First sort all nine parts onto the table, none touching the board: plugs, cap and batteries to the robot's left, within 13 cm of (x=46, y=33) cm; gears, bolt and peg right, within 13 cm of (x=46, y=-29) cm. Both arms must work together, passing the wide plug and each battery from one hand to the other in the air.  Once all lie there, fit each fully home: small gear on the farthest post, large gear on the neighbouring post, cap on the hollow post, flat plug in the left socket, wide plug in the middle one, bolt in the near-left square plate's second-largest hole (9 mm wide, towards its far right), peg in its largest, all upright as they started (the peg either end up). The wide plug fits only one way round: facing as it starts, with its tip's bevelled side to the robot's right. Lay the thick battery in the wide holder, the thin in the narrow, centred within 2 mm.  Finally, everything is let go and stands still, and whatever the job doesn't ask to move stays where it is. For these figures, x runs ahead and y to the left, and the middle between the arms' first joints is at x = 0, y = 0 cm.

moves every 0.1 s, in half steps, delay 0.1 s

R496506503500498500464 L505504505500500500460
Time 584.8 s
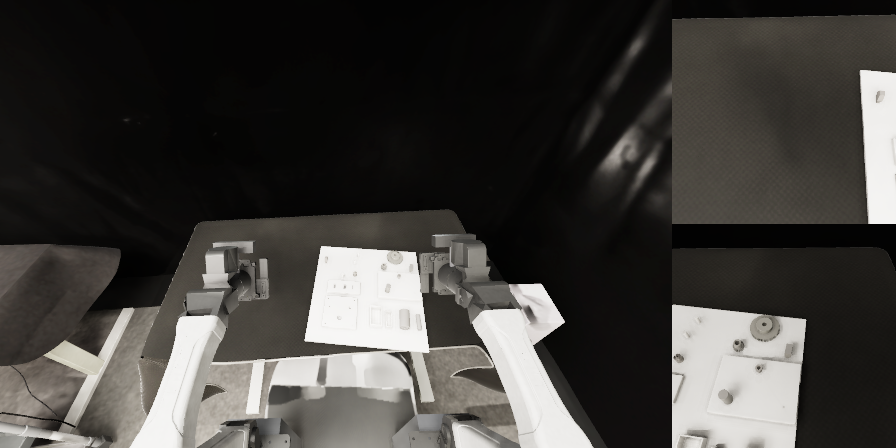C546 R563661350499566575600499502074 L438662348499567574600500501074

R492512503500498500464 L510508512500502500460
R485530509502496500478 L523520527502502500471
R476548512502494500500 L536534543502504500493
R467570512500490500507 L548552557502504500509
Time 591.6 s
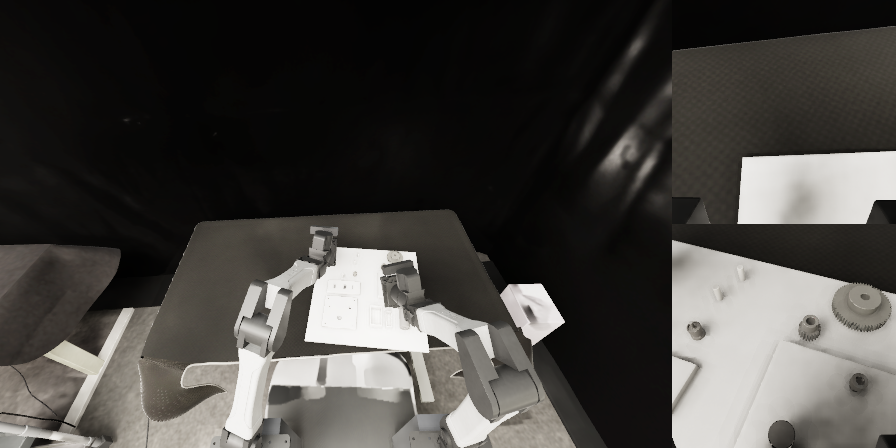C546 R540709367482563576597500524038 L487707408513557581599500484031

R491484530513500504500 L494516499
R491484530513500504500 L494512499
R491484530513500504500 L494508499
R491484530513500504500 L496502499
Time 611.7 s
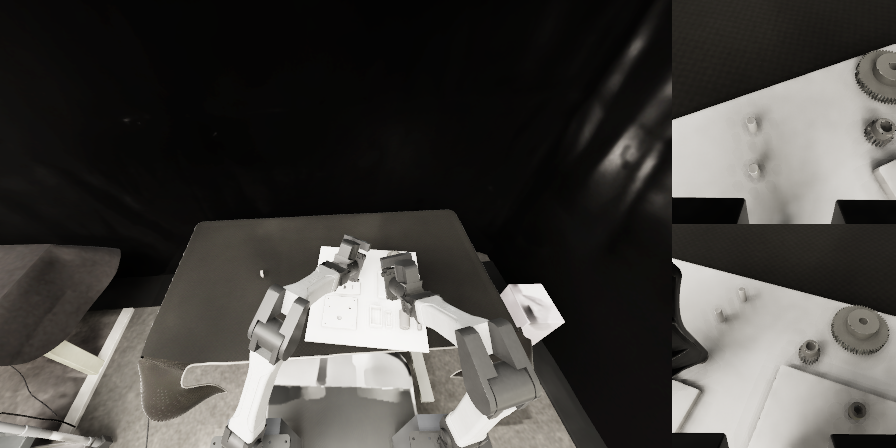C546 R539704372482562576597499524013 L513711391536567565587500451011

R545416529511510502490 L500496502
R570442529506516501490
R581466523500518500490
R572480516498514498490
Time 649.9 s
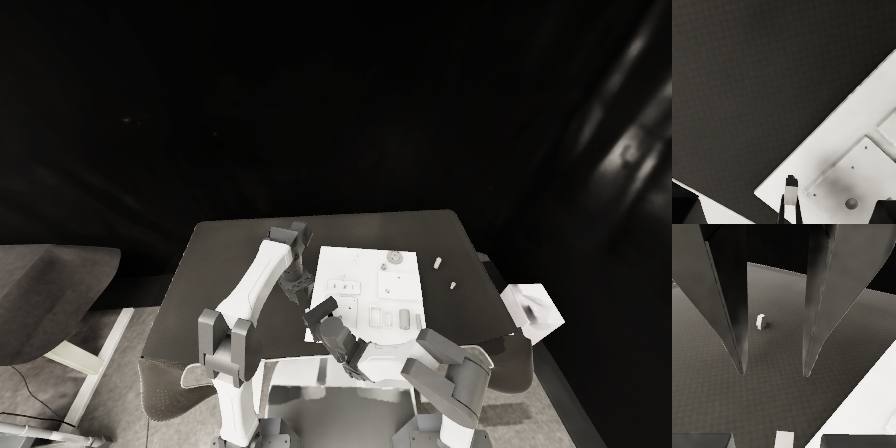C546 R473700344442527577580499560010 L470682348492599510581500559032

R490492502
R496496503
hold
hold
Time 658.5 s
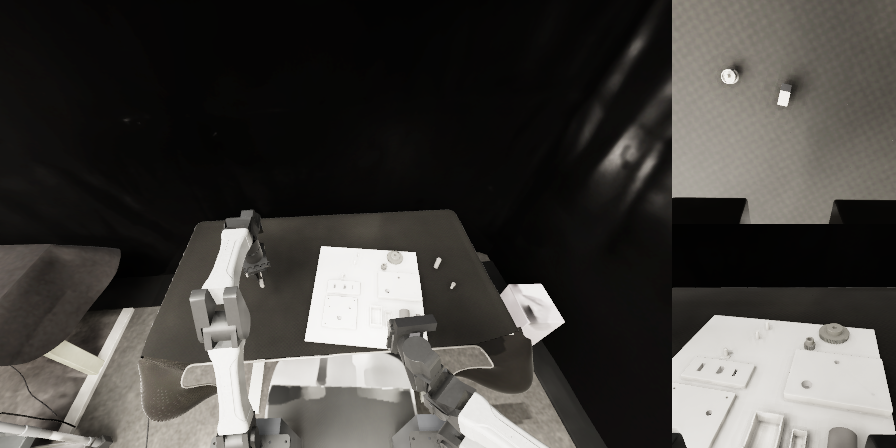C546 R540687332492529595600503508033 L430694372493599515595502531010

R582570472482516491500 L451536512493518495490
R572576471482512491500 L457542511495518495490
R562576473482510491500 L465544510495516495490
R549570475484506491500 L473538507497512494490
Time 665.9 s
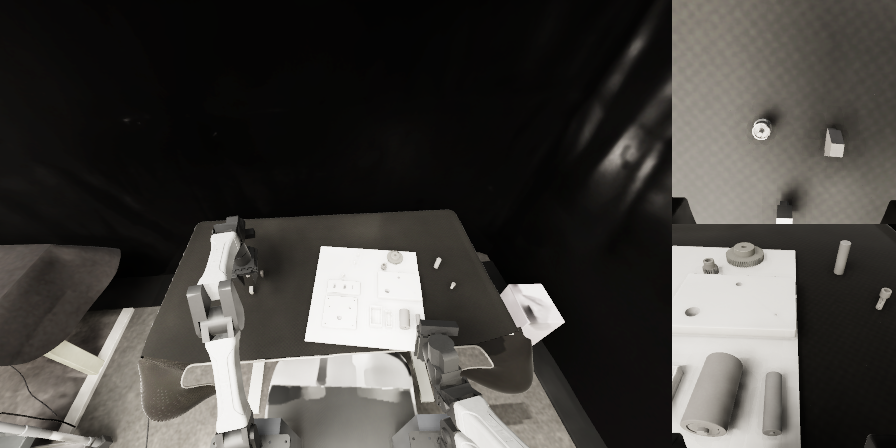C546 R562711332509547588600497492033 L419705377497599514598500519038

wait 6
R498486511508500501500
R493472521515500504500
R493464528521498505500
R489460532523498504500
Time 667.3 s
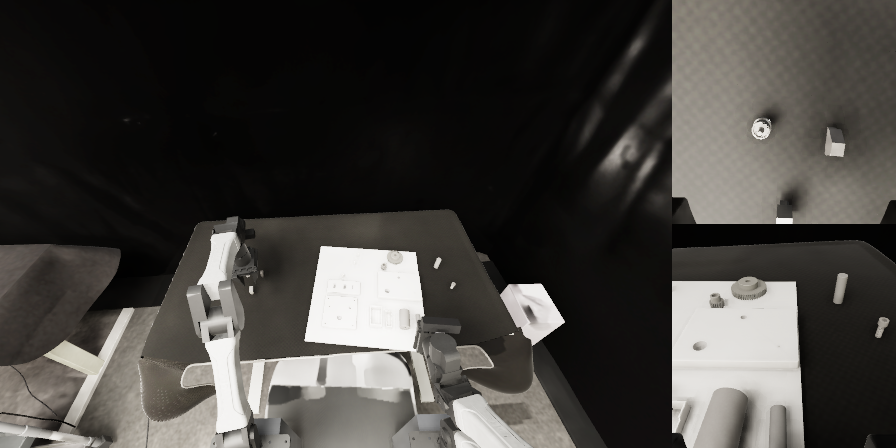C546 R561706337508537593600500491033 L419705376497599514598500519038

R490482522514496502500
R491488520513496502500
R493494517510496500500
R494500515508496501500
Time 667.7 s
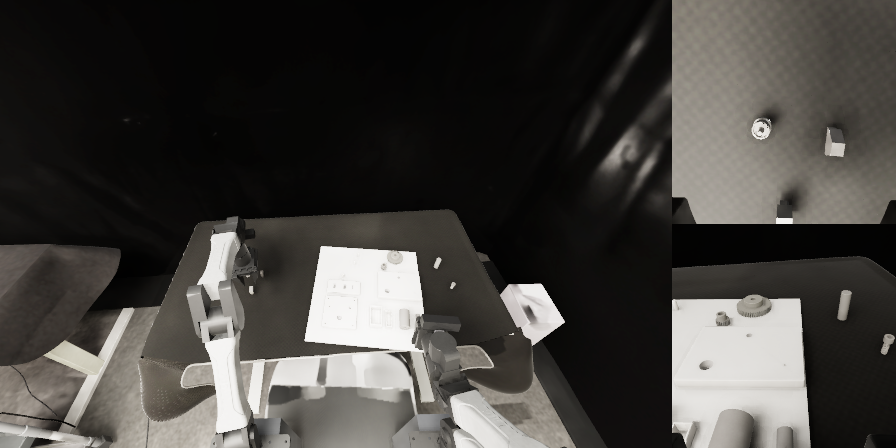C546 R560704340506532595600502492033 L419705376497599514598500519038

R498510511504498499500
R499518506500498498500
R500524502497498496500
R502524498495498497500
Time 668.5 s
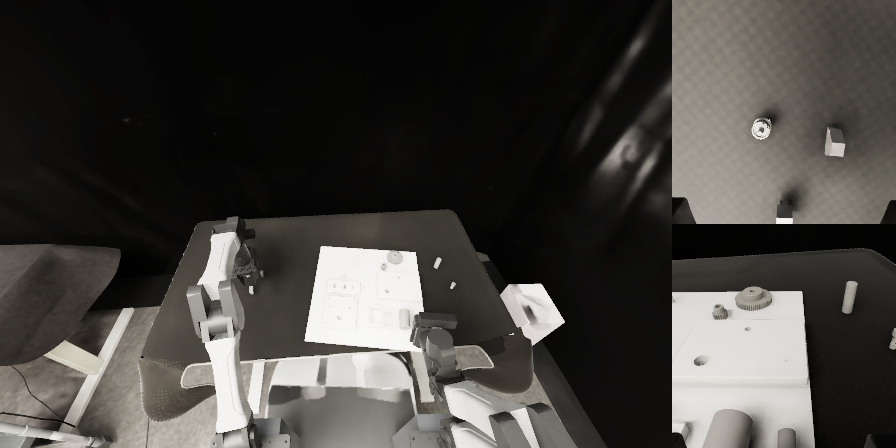C546 R560708342507534594600502492033 L419705376497599514598500519038

R502526489493498495500
R502524489493498495500
R503516491495498497500
R501510492
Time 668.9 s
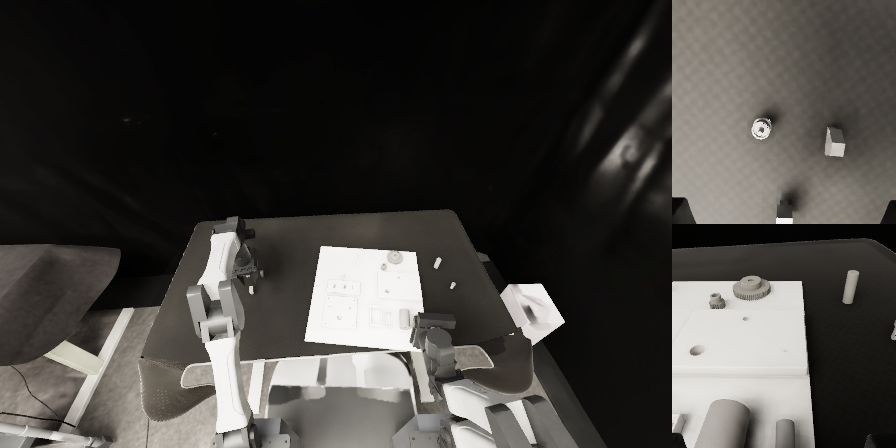C546 R561710342507537593600501492033 L419705376497599514598500519038

R501510492
R501510492
R501510492
R501510492
R501510492
R501510492
R501506496
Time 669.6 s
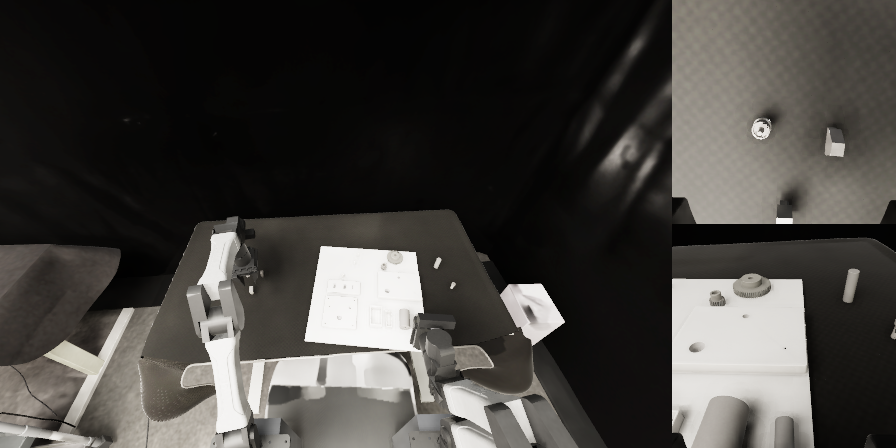C546 R561711341507537593600500493033 L419705376497599514598500519038

R500502498
hold
R500500500500500500488
R500500500500500500488
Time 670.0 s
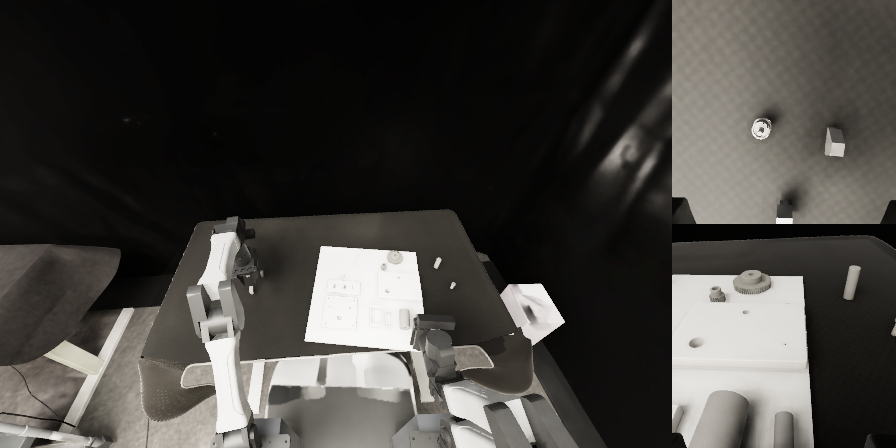C546 R561712341506538592600500493028 L419705376497599514598500519038

R500500500500500500490
hold
hold
hold
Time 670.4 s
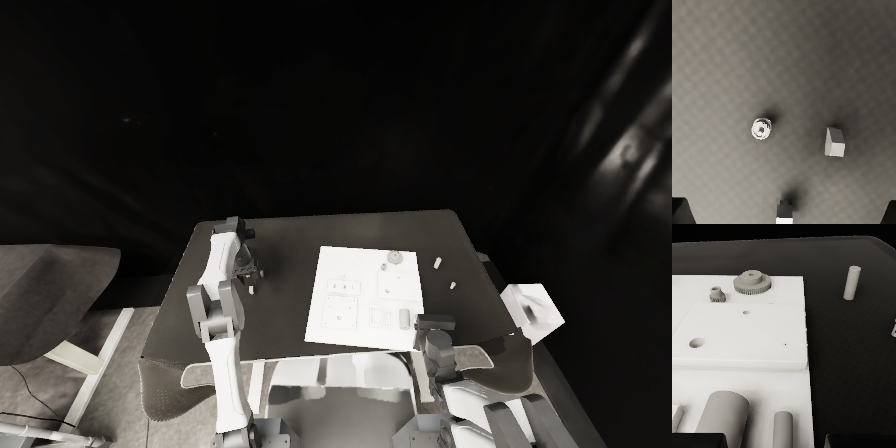C546 R561712341506538592600500493013 L419705376497599514598500519038

hold
hold
R500500500500500500487
R500500500500500500487
R500500500500500500489
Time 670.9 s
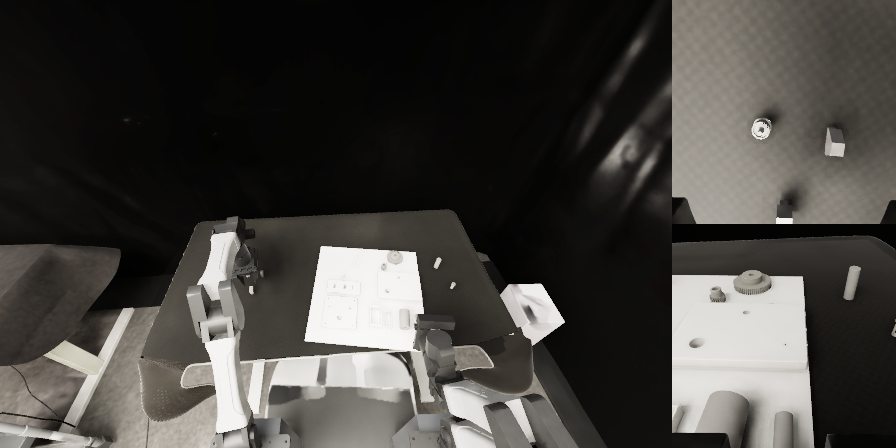C546 R561712341506538592600500493012 L419705376497599514598500519038

R500500500500500500489
R500500500500500500489
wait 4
R500496500 L504494497
R500492500 L509486494500498500500
R500482500 L524472486498494500500
R500474500 L539460477498490500500
R500464500 L559452464496486499500
R500460500 L569452450494482499500
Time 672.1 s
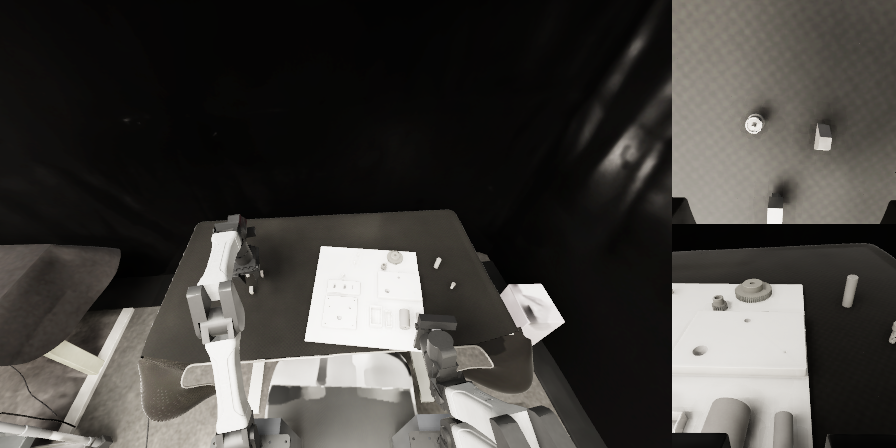C546 R561709340506535593600501493012 L422701376497599516598500521037

R500464502494500499490 L559462451492482499500
R496466501492500499490 L558472449490480500500
R491472497489498498490 L560478449490476500500
R487468496489498498490 L567480442488474500500
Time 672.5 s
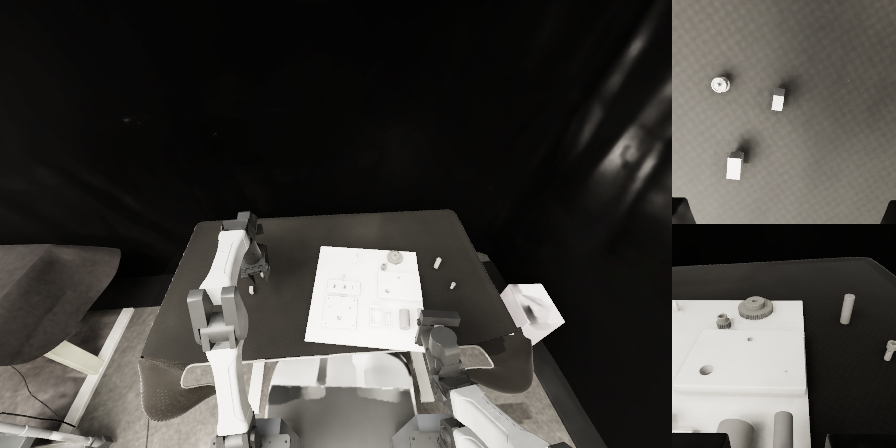C546 R561702341506535594600501493012 L434694370498599516596497527037

R475464498492494499490 L573480441488474502500
R461466498494492499490 L573482441490472504500
R457468495494492499490 L569486442490470504500
R471476495494498499490 L545492454490476504500
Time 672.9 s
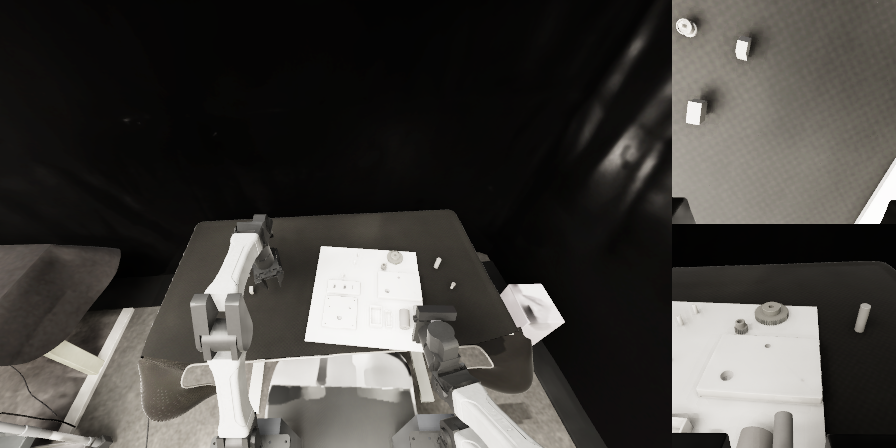C546 R554698341499536593600500501012 L448690362499599513593496536037

R463474498496498501490 L544492458492474503500
R449472501498496500490 L547492455491474506500
R432472504498492502490 L558490448491474506500
R426476507498492502490 L561486451493476505500
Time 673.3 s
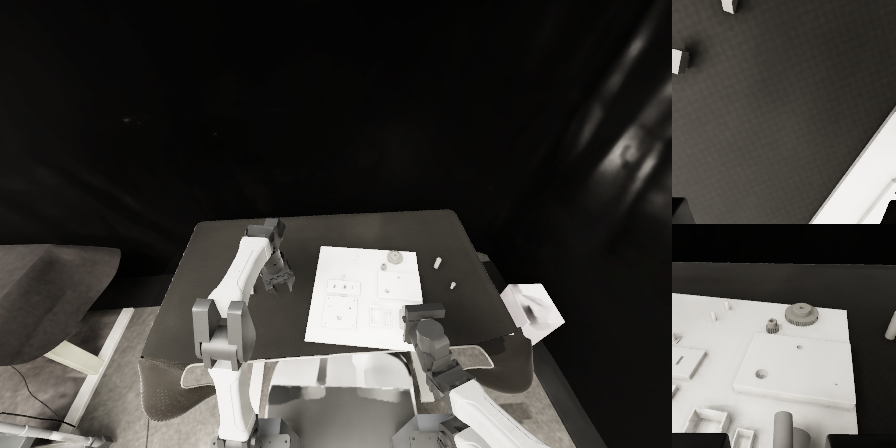C546 R547696341493537593600499508012 L456689358499599512590496543037

R426480507498492502490 L551486453491476506500
R422478507498492502490 L539488457491476506500
R443474510501496504490 L523494466491478506500
R440470514503496506490 L515496467491482508500
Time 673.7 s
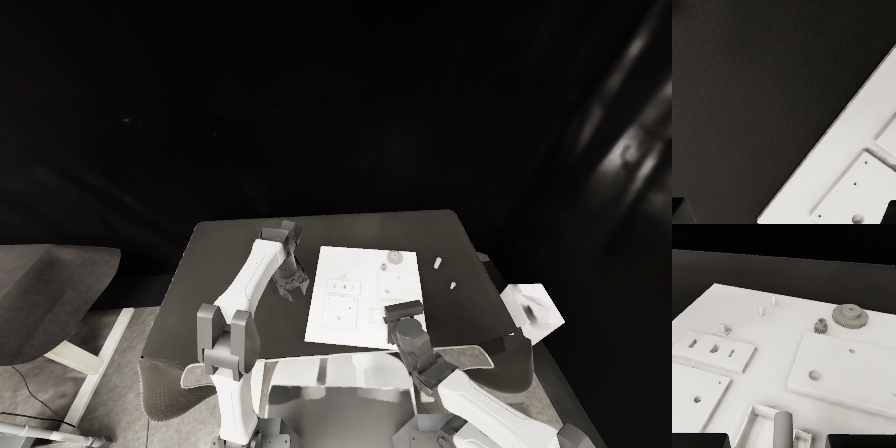C546 R532696340482540590598498521012 L467686352499599512586495551037

R433472513505496505490 L511496470491484508500
R415472512505490505490 L513496469491486508500
R429466514508494509490 L509496472491488508500
R430460520508496511490 L504498477493490507500
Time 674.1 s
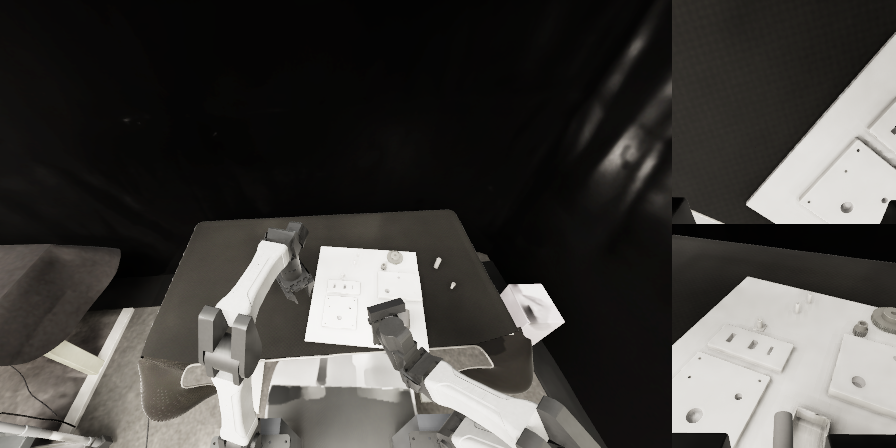C546 R522697340476543587596496529012 L470685350499599511584495554037

R422462521510494510490 L497500480493492507500
R406466520508490511490 L495500483493492507500
R424466517508492511490 L495500483493494509500
R424466517508492511490 L495502483493496509500
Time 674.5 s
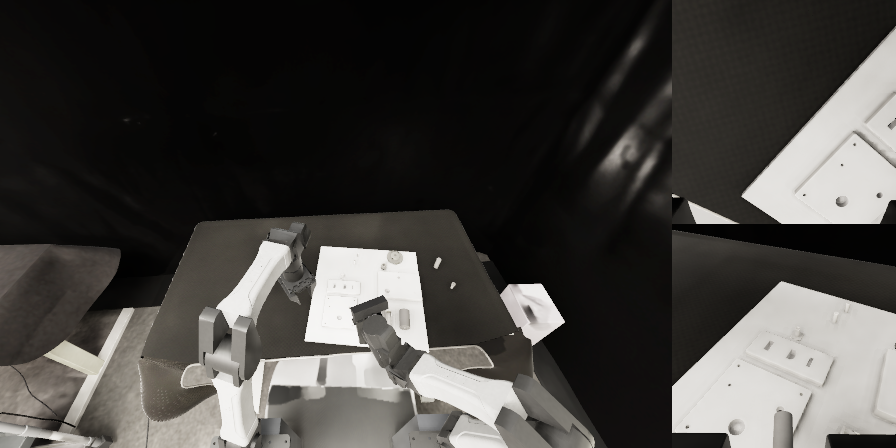C546 R511697340469542585593496536012 L472684349499599510582495557037

R416468518508490511490 L493502485493496509500
R399474515506486511490 L489502486493496507500
R423474513506490511490 L488502488493496507500
R423476511506488511490 L488502488495496507500
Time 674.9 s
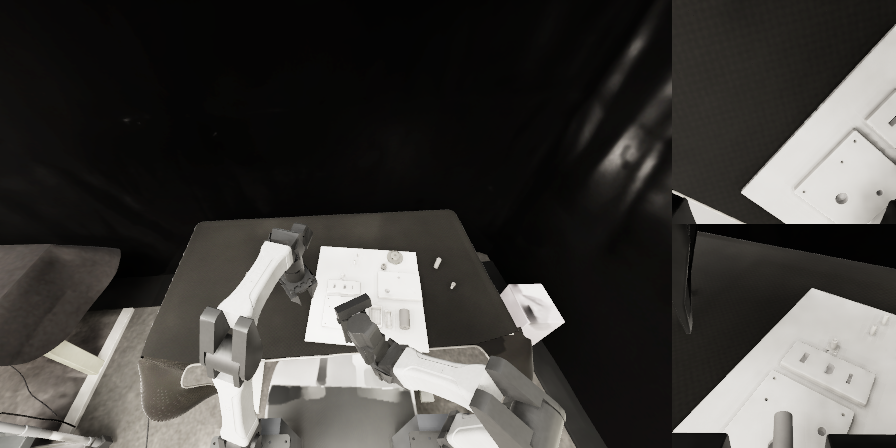C546 R500697341462542583590497543012 L473684348498600510582496557037

R415480512506486511490 L488502490495498507500
R405484512506484509490 L493500493497498505500
R406488508506482509490 L495500497
R418486508506484509490
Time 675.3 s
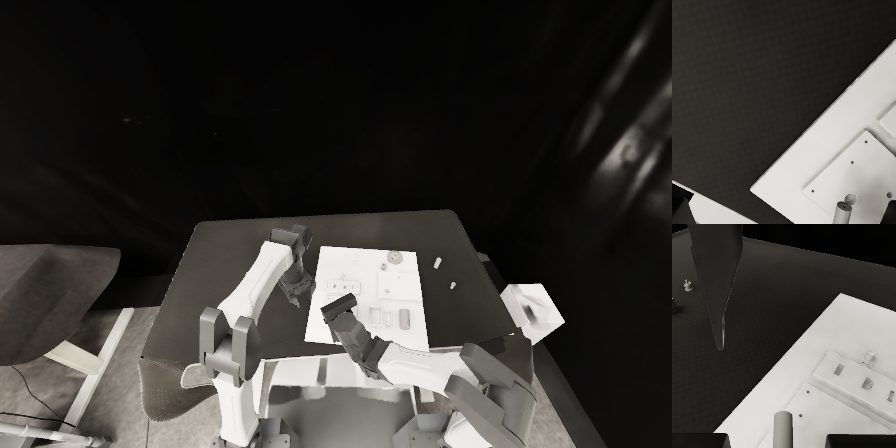C546 R490699342457541580588497548012 L471684347496600507581499558037

R426484508506486509490
R436482507505488507490
R444482505505490507490 L503500504
R450482504505490507490 L503500504
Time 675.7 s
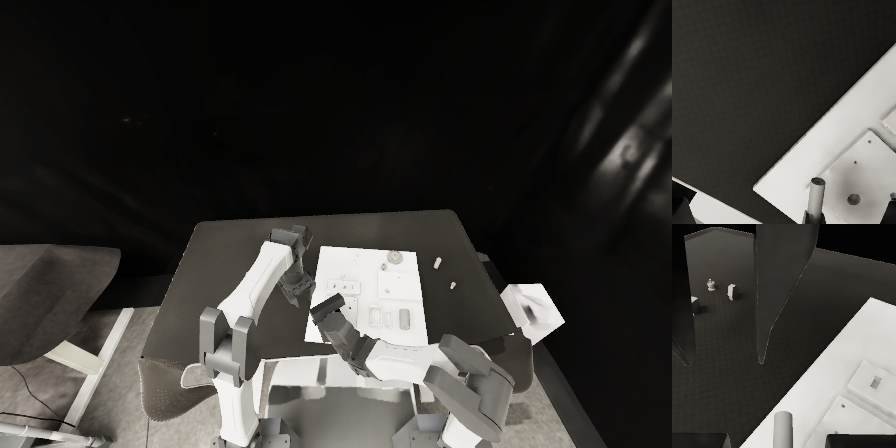C546 R482701343452541578585498553012 L471684347495600507581500558037

R454484506505492507490 L503500504
R456486505505492507490 L503500504
R458484505505492507490
R458482505505492507490 L501500504
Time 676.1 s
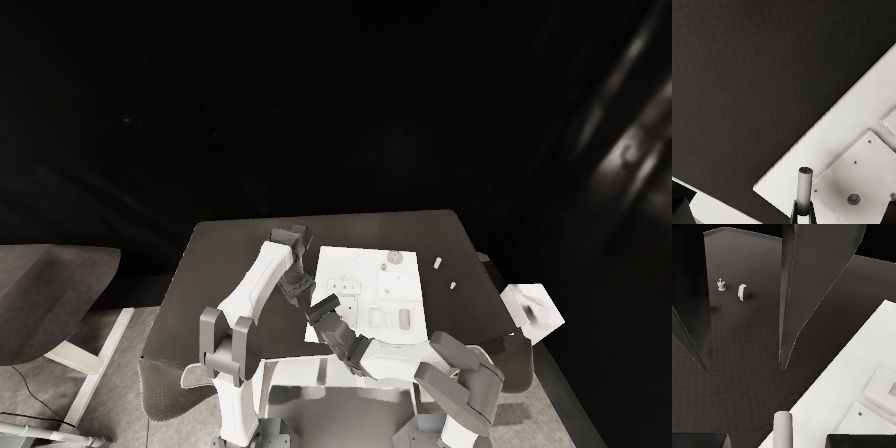C546 R479703343450541576583498556012 L471684347495600507581500558037

R458480505505494507490
R460478505503494506490
R466478504503496506490
R472478503503496506490
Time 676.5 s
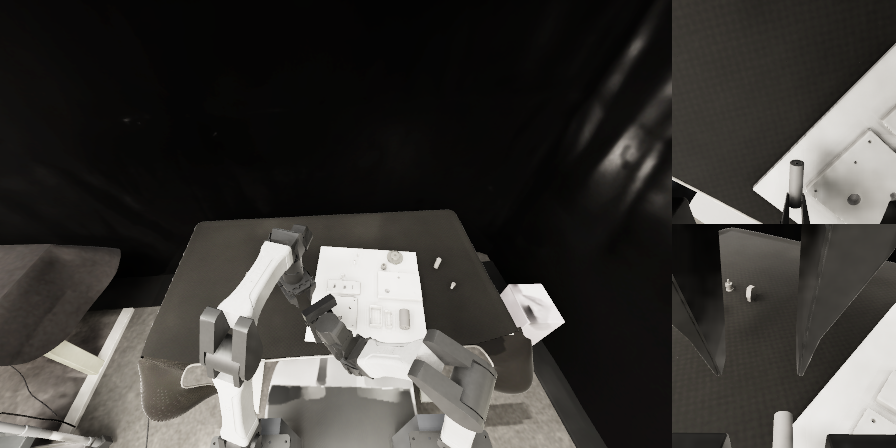C546 R476703343448540575582499557012 L471684347495600507581500558037

R478484502
R480486501
R480486501
R482486501
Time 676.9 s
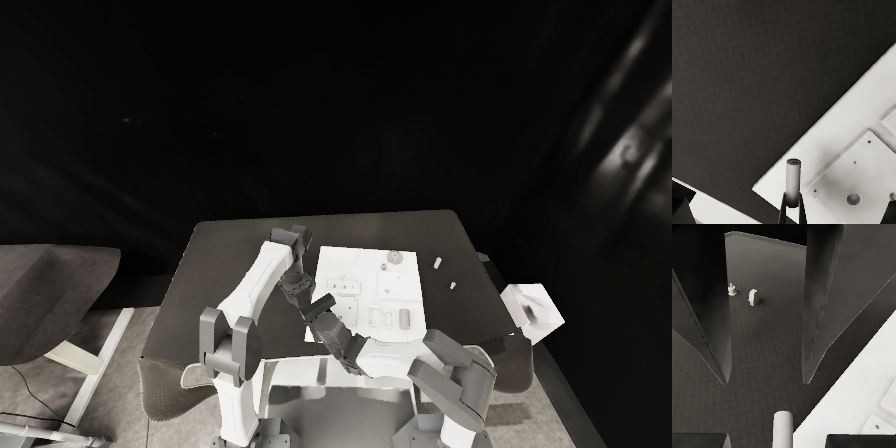C546 R475702343447539575582499558012 L471684347495600507581500558037

R488490500
R494496501
hold
hold
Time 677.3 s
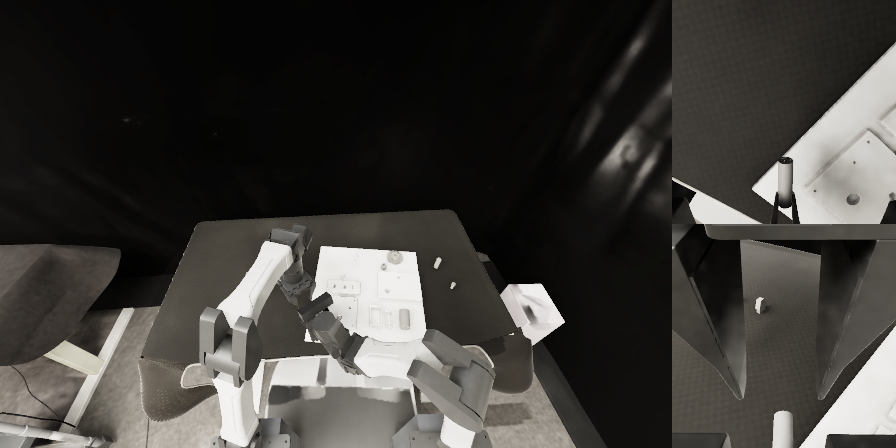C546 R473701343446538575581500559012 L471684347495600507581500558037

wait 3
L500506502
L500510502
L501522504
L501532504
L500548502
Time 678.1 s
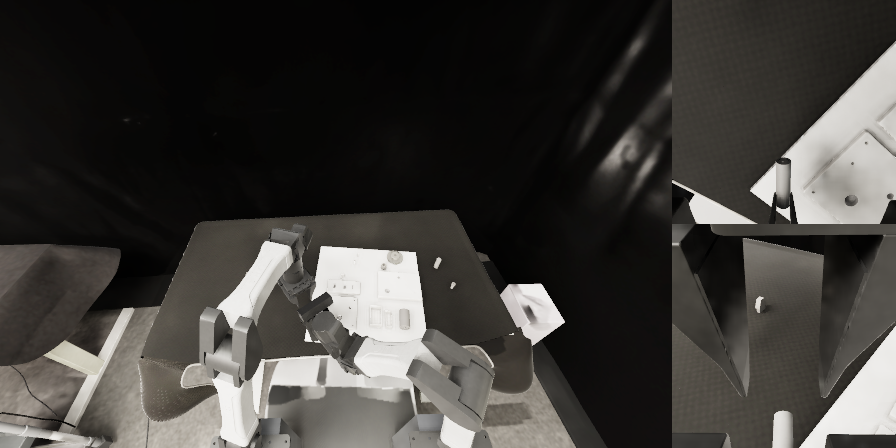C546 R473701344446538575581500559012 L471684347495600508581499558037

L500558500
L500560500
L500558502
L501544504
